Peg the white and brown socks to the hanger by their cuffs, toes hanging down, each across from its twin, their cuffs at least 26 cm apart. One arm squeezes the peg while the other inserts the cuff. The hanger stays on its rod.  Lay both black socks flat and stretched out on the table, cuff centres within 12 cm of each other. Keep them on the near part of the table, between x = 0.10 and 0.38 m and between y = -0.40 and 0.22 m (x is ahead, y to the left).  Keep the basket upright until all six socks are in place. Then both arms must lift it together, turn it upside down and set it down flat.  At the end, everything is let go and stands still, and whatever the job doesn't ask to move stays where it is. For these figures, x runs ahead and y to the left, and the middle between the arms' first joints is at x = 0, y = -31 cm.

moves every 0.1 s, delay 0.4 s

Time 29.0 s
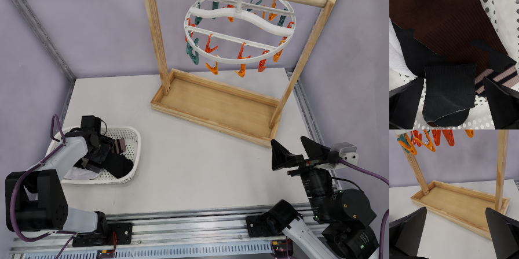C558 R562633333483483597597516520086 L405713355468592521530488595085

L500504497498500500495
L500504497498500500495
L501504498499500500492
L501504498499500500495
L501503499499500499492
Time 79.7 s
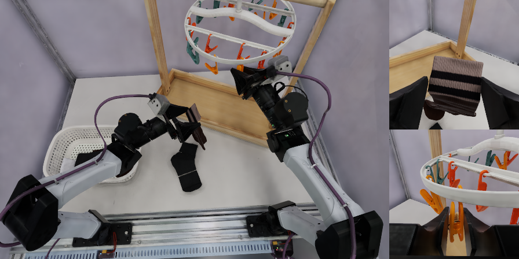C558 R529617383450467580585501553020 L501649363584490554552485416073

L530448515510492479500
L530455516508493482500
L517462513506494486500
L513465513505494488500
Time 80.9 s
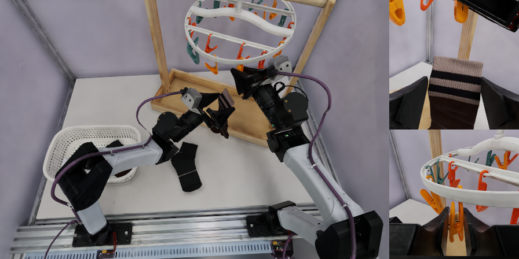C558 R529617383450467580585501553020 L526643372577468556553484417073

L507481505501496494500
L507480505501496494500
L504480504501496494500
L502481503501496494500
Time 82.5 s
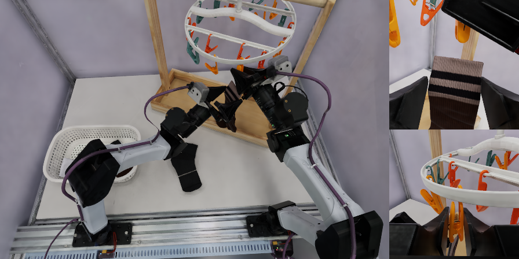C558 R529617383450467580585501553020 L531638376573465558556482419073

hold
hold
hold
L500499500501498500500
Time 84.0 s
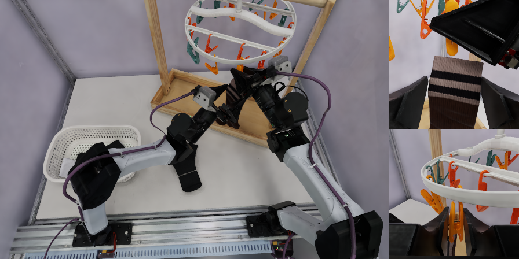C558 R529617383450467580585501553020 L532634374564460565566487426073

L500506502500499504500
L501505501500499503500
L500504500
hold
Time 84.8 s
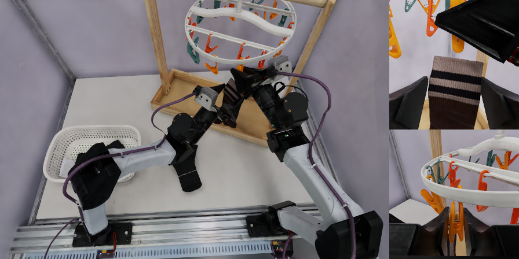C558 R529617383450467580585501553020 L531635376562462569572491431073

L502501500503501494500
L503501501506501489500
L505504502508500485500
L506506503510500482500
L504501502511500479500
L500490499510501481500
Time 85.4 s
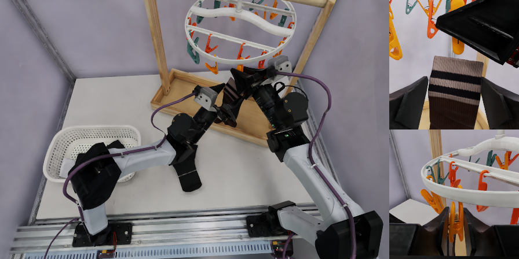C558 R529617383450467580585501553020 L531634376561460568571491431073

L496483496508501485500
L494481494506501489500
L495483496504501492500
L498490497502501494500
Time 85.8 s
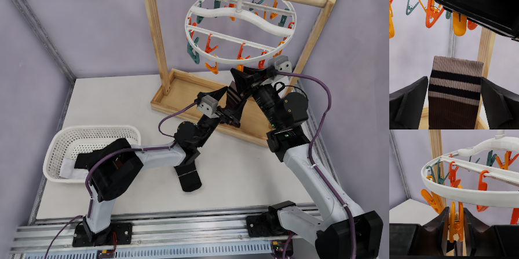C558 R529617383450467580585501553020 L534640378557451566571488431073

L500495498501501496500
L501497499
L502501500
L502505501
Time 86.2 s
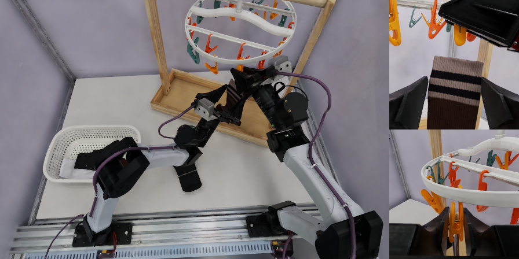C558 R529617383450467580585501553020 L533637377551441563570486430073

L502506501
L501505501
L501503501
L501503501
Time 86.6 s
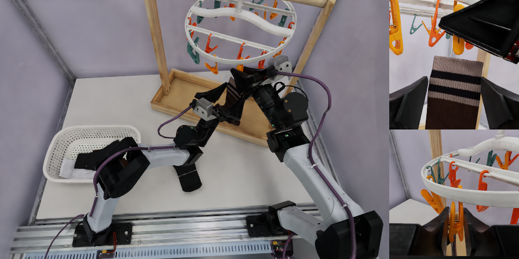C558 R529617383450467580585501553020 L532634376549438561569485429073

L501502501
L500502501
hold
hold
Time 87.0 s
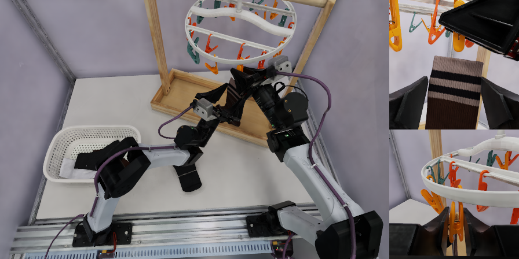C558 R529617383450467580585501553020 L532635376549438561569484429073

L500499501
L500496501
L500492501
L500487501
L499481500
L498476500
L497476499
L495476498
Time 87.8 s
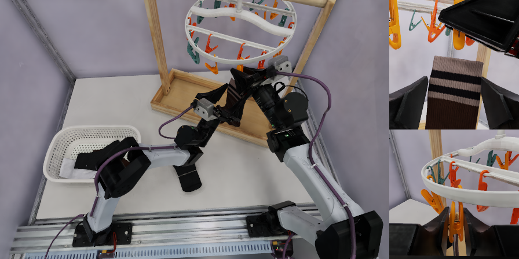C558 R529617383450467580585501553019 L533636377550439562569485429073

L494476496
L493476496502500498500
L493475496502500497500
L492475496502500497500
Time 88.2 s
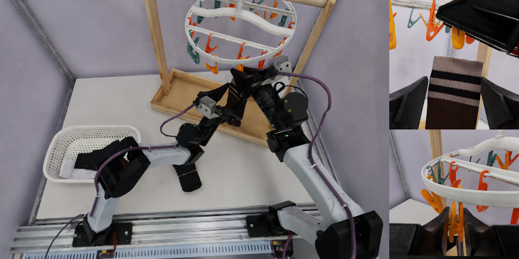C558 R529617383450467580585501553019 L534636378551442563569485429073

L493477496503500497500
L495485497502500498500
R500503501 L497491498
R500505502 L497493499
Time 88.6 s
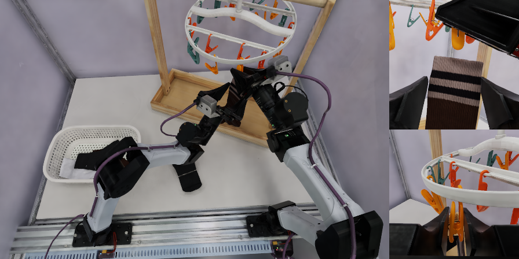C558 R529617383450467580585501553019 L534635378552442563569485430073

R500504502 L497493499
R500504502 L498493498
R500504502 L498493498
R500504502 L498493498
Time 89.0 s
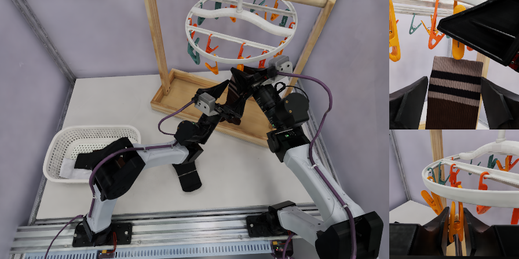C558 R529616382450466579584500554019 L533632377551441563569485429073

R500504502 L498494498
R500504502 L499494498
R500504502 L499494498
R500504502 L498494498
R500504502 L498494498
R500504502 L499494498
R500504502 L498494498
R500504502 L498494498
R500504502 L498494498
R500504502 L499495498
R500503502 L499495499
R500503502 L498495499
R500503501 L498495499
R500503501 L499498498
L500505499500500500506
R500497497 L504522503498500503506
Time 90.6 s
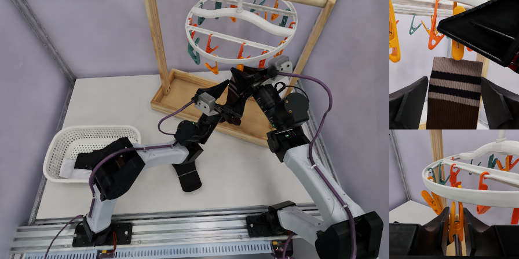C558 R528616382450466579584500554019 L533632377551441563569485429073

R500497498 L503526504498500502500
R500497498 L500500500500500500506
R500498498 L500500500
L500502501499500500506
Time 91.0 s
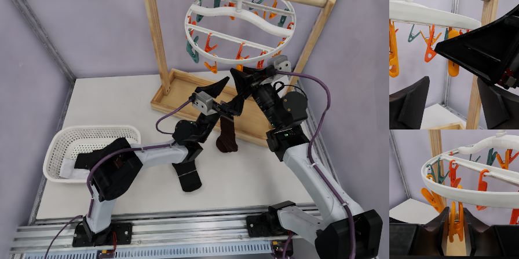C558 R528618383450468580585501553019 L532627376549437560569485429068

L499503503
L499503503499499500506
L499503503
L500503503498499500506
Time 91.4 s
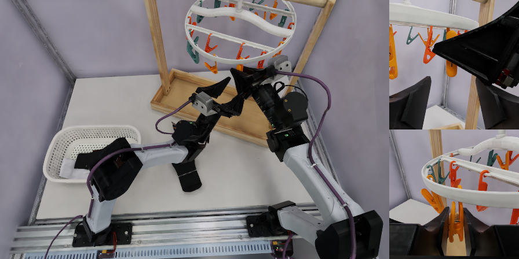C558 R528617383450468580584501554019 L532626375550437559568486428064

L499504504
L499504503498498500506
L499504503
L500503503
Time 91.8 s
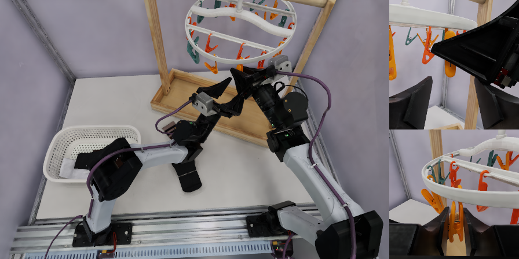C558 R528617383450467580584501554019 L533626374551436558567487427060

L499503503
L499503503
L500503503
L500503503
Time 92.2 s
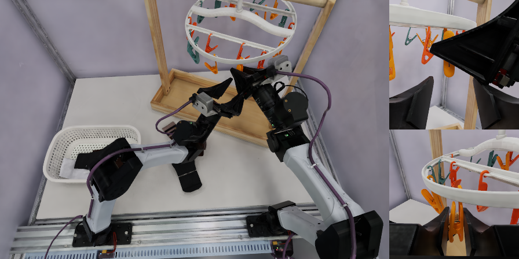C558 R528617383450467580584501553019 L533626374551436558567487427057

L500503502
L500503502
L500503502
L501503502
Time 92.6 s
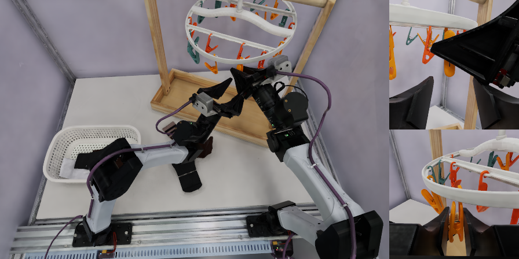C558 R528617383450467580585500553019 L533626374550436558567486427057

L501503501
L501503501
L501503501
L501503501
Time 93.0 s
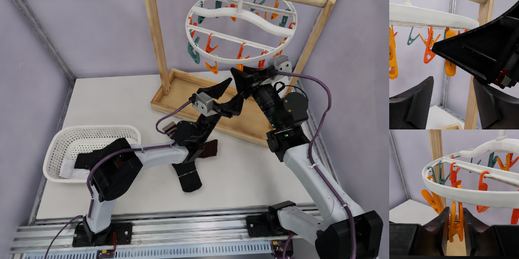C558 R528617383450467580585500553019 L533626374550436559567486428057

L501503501
L501503501
L497507497497500504529
L493512493495499506529
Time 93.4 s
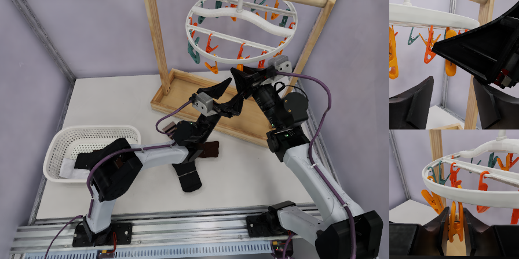C558 R528617383450467580585500553019 L533626374550436559568486428057

L488520483491499512522
R499503502 L486528472488499517500
R499503502 L486538471485498521500
R499502502 L487546475483496523500
R500502502 L489554485481493524500
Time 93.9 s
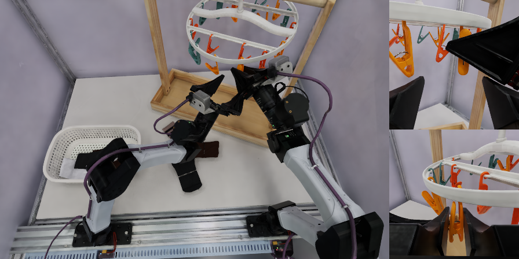C558 R529616382450466580585500553019 L529626376547439564571483432084

L490567494479491526500
R500495499 L493579504477488528500
R500494498 L500578507480491526500
R500494498 L498577509480490525500
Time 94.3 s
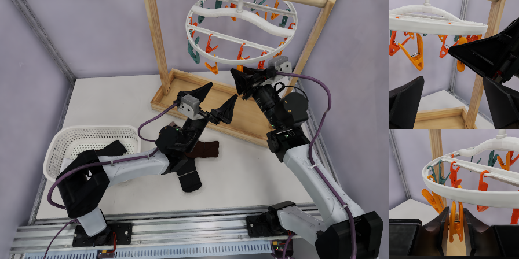C558 R529617383450467580585501553019 L521624368548447570574482435085

R500494498 L495575508480489524500
R500494498 L489573508478487524500
R500494498 L486571507477485523500
R500494498 L484569508476485522500
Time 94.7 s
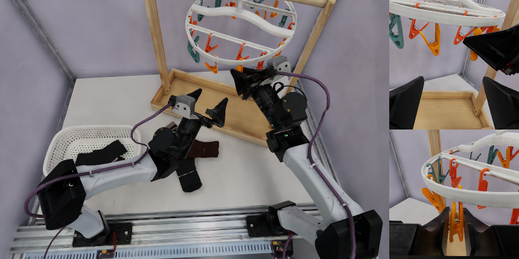C558 R529619384450469581585501553019 L514627366543462582582479447085

R500494498 L483566508476484521500
R500495498 L483563508476485519500
R500495498 L481562508476484518500
R500495498 L480563508476484516500
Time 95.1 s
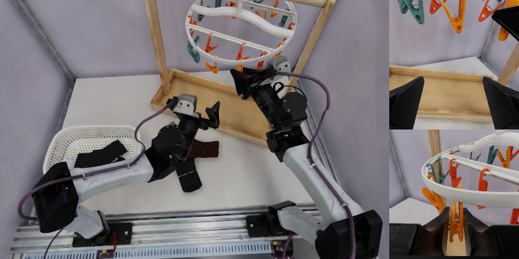C558 R529619384450469581585501553019 L508638370532483593592483465085

R500495498 L480566508475484515500
R500495498 L479571510473484514500
R500495499 L480577511472483513500
R500496499 L486573506476488513500
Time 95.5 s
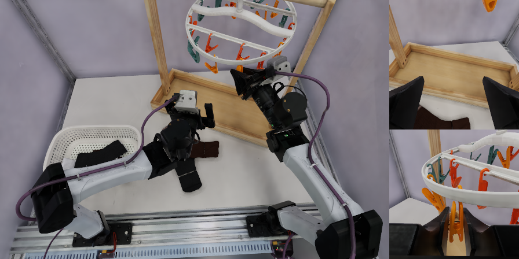C558 R529619384450469581585501553019 L503644373519499598597485481085

R501496499 L485573504476488512500
R501497500 L483572503475488510500
R501497500 L480570507474485508500
R501498500 L478573507472483507500
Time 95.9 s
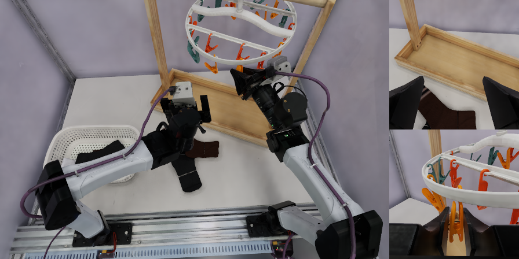C558 R528618383450468581585501553019 L496650377501518598599484502085

R501498500 L477576505470483506500
R501498500 L477578502469483506500
L476578499468483505500
L475577496468483504500
